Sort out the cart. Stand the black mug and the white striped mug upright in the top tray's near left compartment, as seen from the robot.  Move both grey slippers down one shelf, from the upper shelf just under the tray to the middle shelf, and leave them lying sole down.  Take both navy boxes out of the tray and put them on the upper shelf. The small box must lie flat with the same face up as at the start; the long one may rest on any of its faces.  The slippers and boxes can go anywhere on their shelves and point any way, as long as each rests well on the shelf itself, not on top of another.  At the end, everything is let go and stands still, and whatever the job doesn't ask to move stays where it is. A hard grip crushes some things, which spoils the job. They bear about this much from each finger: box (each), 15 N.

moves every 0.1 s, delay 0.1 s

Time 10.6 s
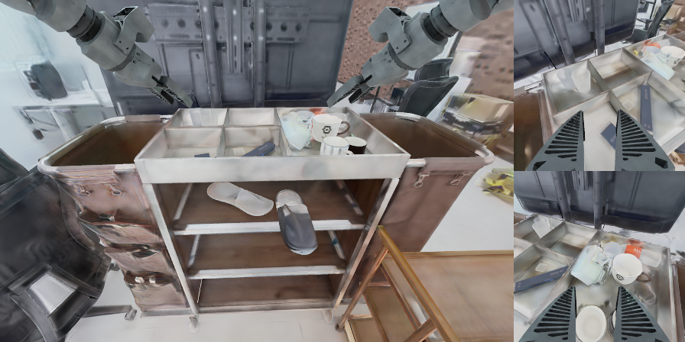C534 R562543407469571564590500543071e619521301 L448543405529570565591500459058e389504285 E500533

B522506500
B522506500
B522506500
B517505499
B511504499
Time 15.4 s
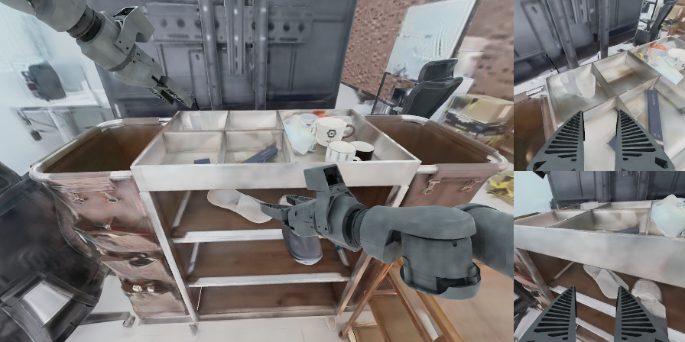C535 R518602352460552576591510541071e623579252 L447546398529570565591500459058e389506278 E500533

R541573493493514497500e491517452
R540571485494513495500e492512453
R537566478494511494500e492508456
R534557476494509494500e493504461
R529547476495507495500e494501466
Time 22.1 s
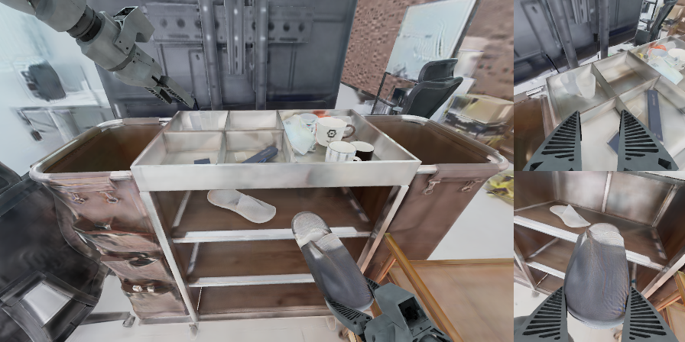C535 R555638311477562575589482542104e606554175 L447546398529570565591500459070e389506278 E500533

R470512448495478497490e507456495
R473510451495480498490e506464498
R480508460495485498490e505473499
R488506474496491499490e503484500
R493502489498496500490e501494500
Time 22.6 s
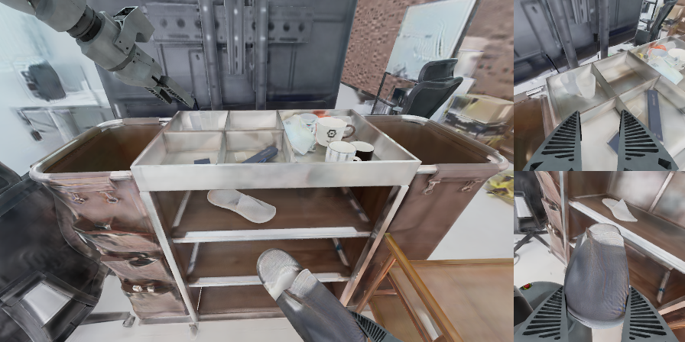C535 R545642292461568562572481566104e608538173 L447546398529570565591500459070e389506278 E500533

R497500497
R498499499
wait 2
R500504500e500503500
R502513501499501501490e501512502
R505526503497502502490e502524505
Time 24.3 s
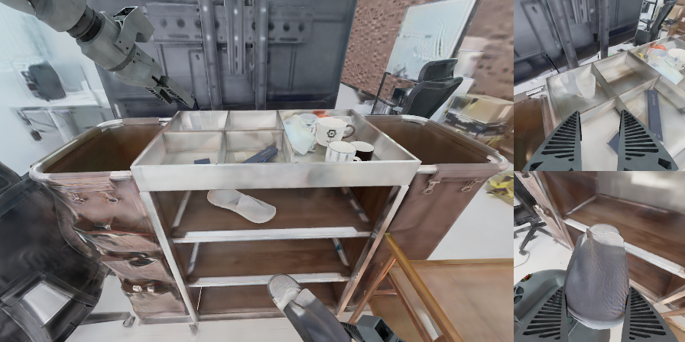C535 R556690308455578544578510562103e613578198 L447546398529570565591500459070e389506278 E500533

R512512529498502501490e504516527
R508506519e502509518
R503501509e501504508
R499500502
R498500500
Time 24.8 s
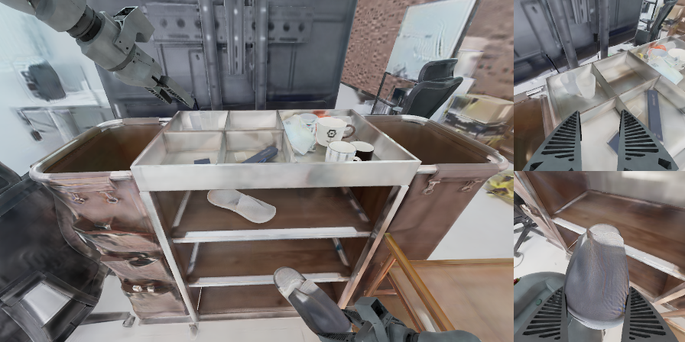C535 R559693316456578544579511560103e614583207 L447546398529570565591500459070e389506278 E500533

hold
R498500499
R498500499
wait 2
R502503505500502501490e498503502
R507510519501507501490e493511506
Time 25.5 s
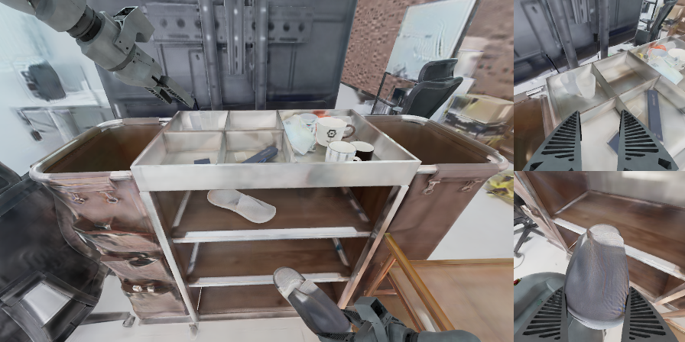C535 R559694316455578544579512560103e613584207 L447546398529570565591500459070e389506278 E500533

R514518539504513501490e486521512
R519524557507517500490e479529520
R519527570509520500490e473535528
R515527578510521500490e468537538
R509524582509521500490e465535546
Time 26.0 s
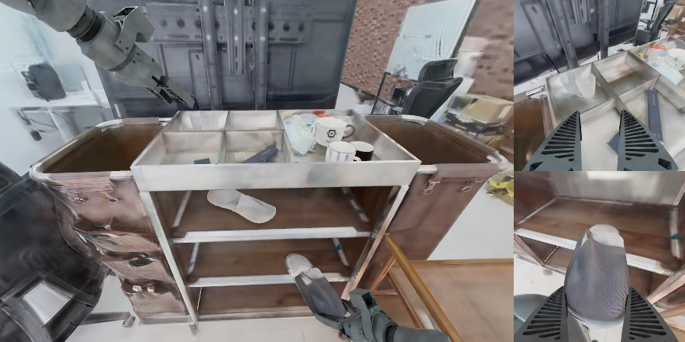C535 R565708336468574559592509538103e604596216 L447546398529570565591500459070e389506278 E500533

R504518583509519499490e464531552
R499509581509517498490e465524555
R496501576509514497490e468517553
R496493567508511496490e472510548
R498489554507508497490e479505538
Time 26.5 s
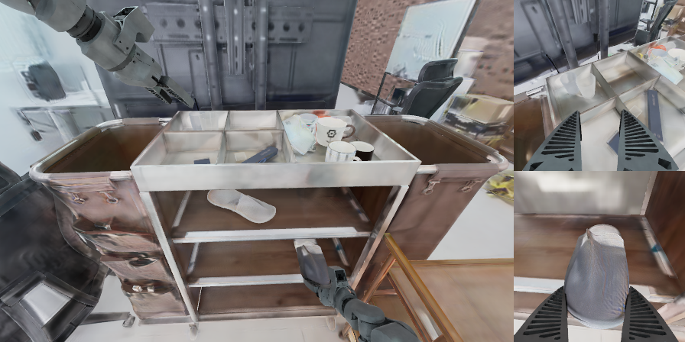C535 R564718372491566574599502510103e587608239 L447546398529570565591500459070e389506278 E500533

R499489535505505498490e487502524
R501493517503502499490e494501510
R501496506
R501498502
R500498502
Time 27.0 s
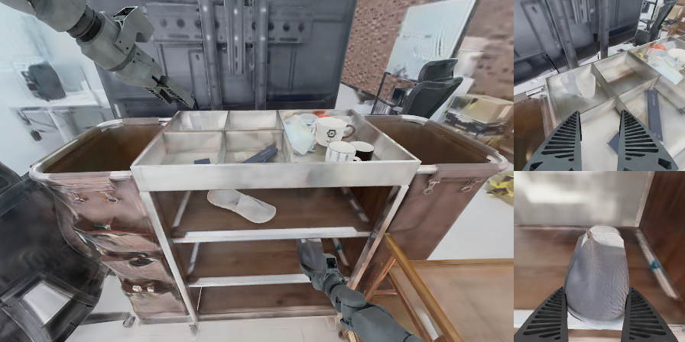C535 R563715381495563577600500506103e582609247 L447546398529570565591500459070e389506278 E500533

R500498502
R501498502
R501498502
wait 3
R501502502e498500502
R502507505e492501508
R502512508500501500490e486502514
R501515511e480501520
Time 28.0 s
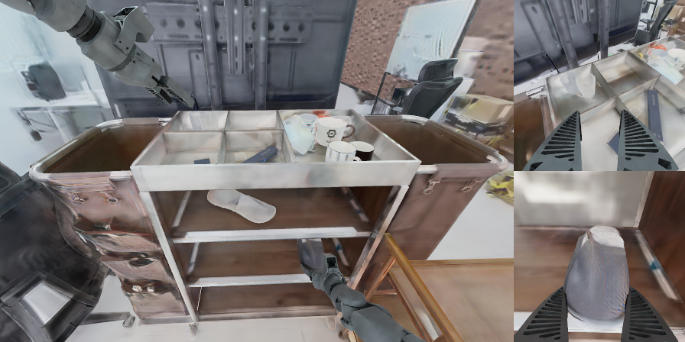C535 R565717382495563578600500506103e580609249 L447546398529570565591500459070e389506278 E500533

R498515512e477500523
R495514511e476499524
R493512509e477498522
R493507508e481497519
R494503506500499500490e488498512
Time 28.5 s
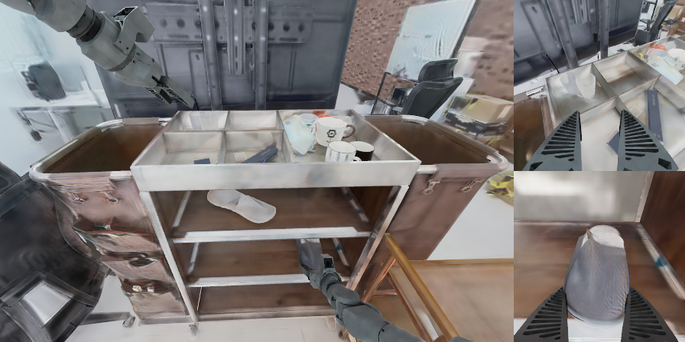C535 R564724387496563578600500505103e570609259 L447546398529570565591500459070e389506278 E500533

R496501503e495499505
hold
hold
hold
hold
R500501499500500500517
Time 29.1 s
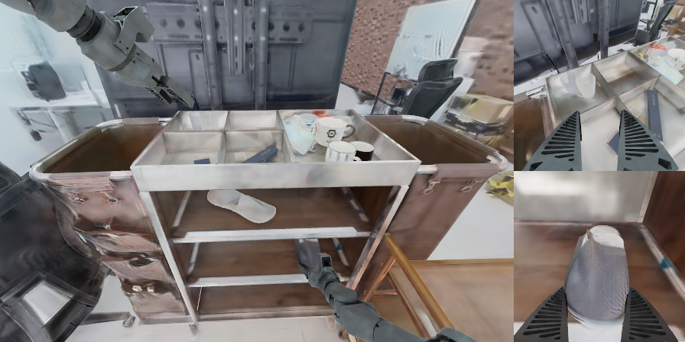C535 R563725388495563578600500506103e567609261 L447546398529570565591500459070e389506278 E500533

R500501499500500500518
R500500500500500500516
hold
hold
hold
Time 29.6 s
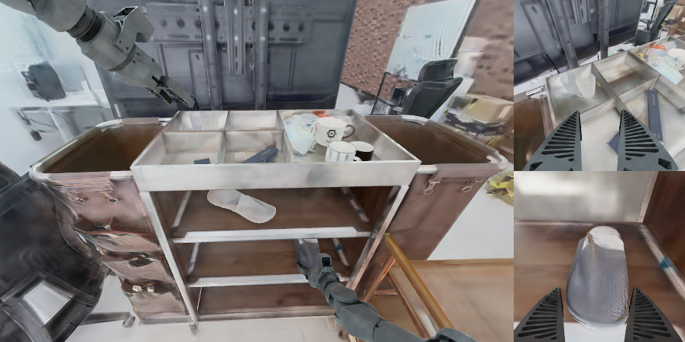C535 R563725387495563578600500506118e569609259 L447546398529570565591500459070e389506278 E500533

hold
R500497494
R500493489
R504493477
R505491471
R505489466
R504488464
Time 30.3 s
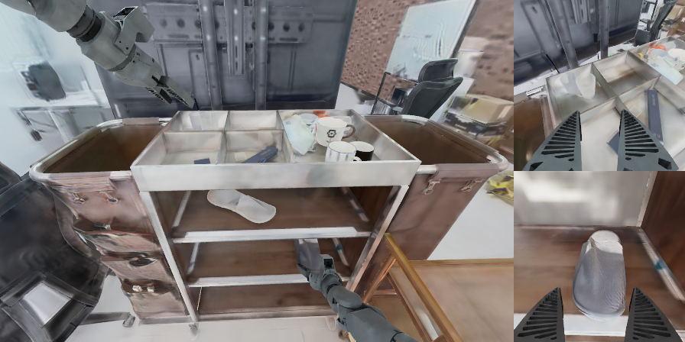C535 R563717380495562578600500507118e579610248 L447546398529570565591500459070e389506278 E500533

R504490467498500500460
R504493472498500500460
R503498483499500500460
R502503490499501500460
R502503496500501500460
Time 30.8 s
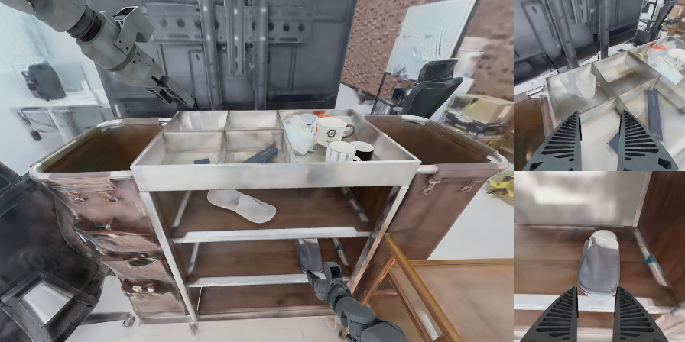C535 R564713371495563578600500507041e588608238 L447546398529570565591500459070e389506278 E500533

R501502498500501500466
R500502497499500500481
R500502497499500500495
R501502498
R501502498
